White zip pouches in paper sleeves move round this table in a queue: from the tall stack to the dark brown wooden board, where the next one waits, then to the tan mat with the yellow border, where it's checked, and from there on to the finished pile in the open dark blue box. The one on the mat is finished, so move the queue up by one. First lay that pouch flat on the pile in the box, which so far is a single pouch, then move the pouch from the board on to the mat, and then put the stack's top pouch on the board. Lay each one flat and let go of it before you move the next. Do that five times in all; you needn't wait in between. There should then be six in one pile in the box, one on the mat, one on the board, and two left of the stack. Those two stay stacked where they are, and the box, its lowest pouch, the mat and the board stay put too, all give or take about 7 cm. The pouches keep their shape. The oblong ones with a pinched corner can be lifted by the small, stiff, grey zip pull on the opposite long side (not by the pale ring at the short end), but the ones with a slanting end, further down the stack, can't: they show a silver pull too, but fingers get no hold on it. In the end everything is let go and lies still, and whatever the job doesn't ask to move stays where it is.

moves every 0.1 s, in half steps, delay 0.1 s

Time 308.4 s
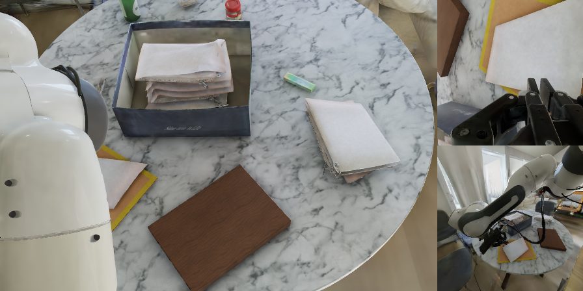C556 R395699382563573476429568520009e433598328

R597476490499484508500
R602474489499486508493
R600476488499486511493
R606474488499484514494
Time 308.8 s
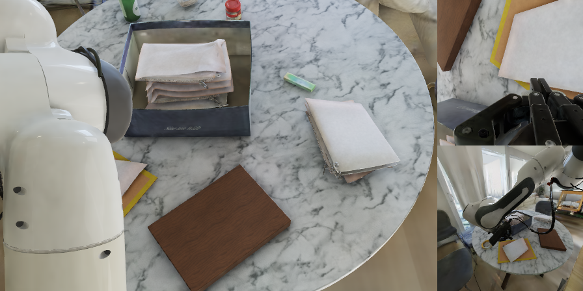C556 R408697383561576478426565517003e443589326

R589478487499486511500
R593476486499486511500
R593476486499484511500
R602476486499484511500
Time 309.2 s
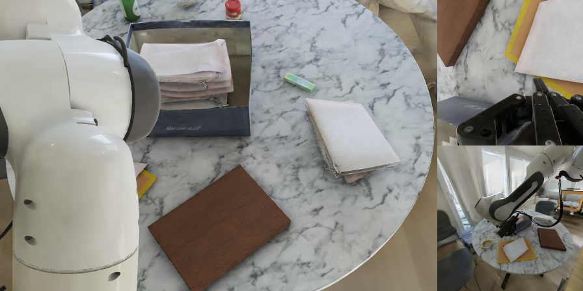C556 R420695385557580479421560515000e452582322

R585478485501486510500e536430437
R589476484501486510500e532430433
R592476484501484510500
R603474485501484510500
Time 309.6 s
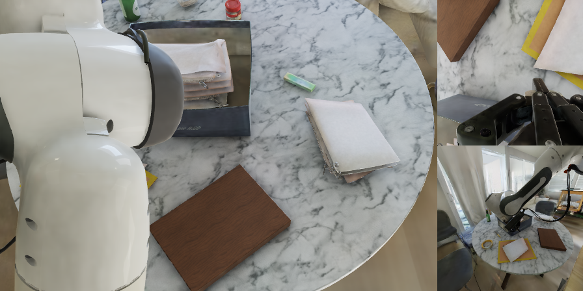C556 R431693386552583480417555512000e459576317

R589478484499486508500
R592478484499486508500
R592478484499484508500
R598476485499484511500
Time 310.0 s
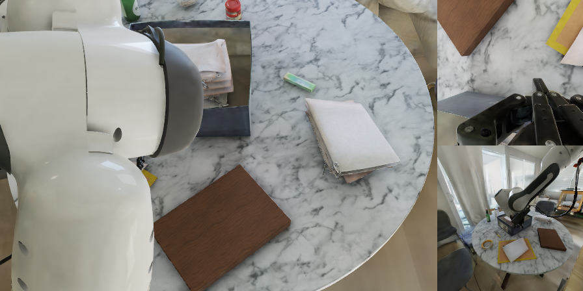C556 R444691387549586482414551510000e464571311

R582478482499486508500
R585478482499486508500
R585478482501484510500
R593478483501484510500e502454435
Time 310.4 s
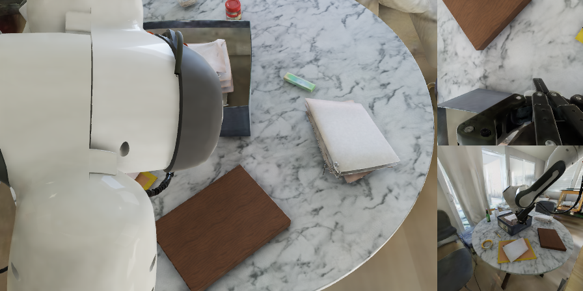C556 R456689388544588483411546507000e468568306

R578480480501486507500e496458443
R581480481501486507500
R584478481501484507500
R595478482501484510500
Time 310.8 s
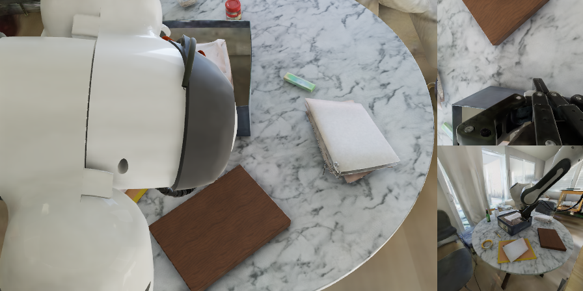C556 R467687389540590485409541504000e471565301

R582482482501486507500
R585482482501486507500
R585482482501484507500
R591480483499484508500
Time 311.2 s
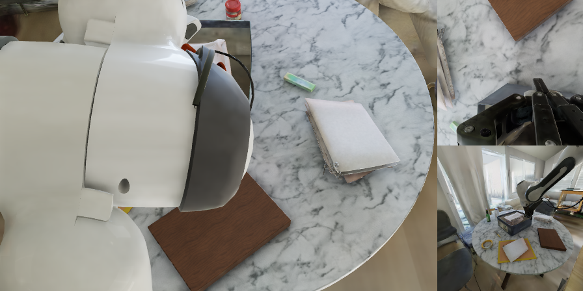C556 R479685390535593487407536501000e474563297

R577484482501486507500
R578484483501486507500
R580482486501484507500
R590480488501484510500
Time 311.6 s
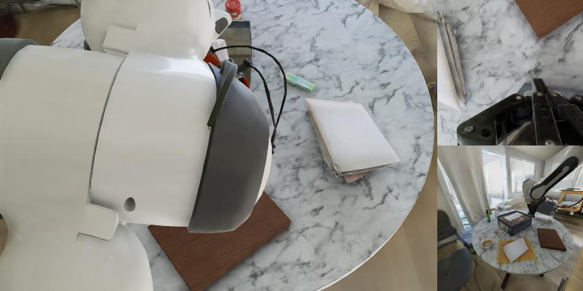C556 R491683391531594488405531498000e477562294

R576480490501486507500
R579480493501486507500e502490477
R580480495502486509500
R590480497502484509500
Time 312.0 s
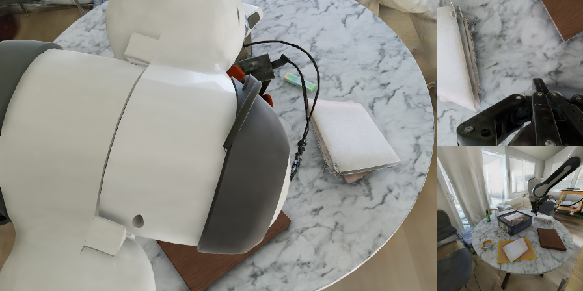C556 R503681391527596490404526495000e479562292

R574480494502486506500
R578482496501486507500
R578486499502486509500
R586486502502484511500
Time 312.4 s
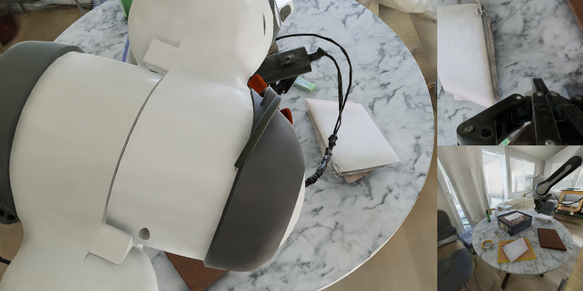C556 R515678391524597491403523491000e482562290

R572492501502486511500
R576494503502486511500
R579494503502486511500
R588492504502486511500
